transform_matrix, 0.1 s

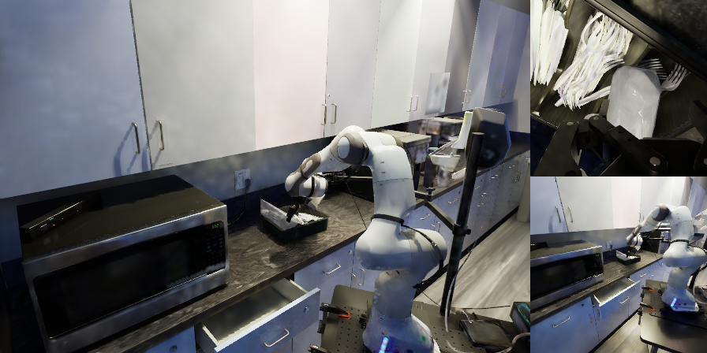R 447 -545 300, 31 -18 -93, 16 98 -14, 87. Camera 111 872 999, 30 -90 -32, -95 -32 0
matrix: -0.939 0.156 0.306 0.447 0.102 0.978 -0.184 -0.545 -0.328 -0.142 -0.934 0.300; gripper: 0.087

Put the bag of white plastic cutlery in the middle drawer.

matrix: -0.930 0.145 0.339 0.456 0.082 0.978 -0.193 -0.557 -0.360 -0.151 -0.921 0.300; gripper: 0.088
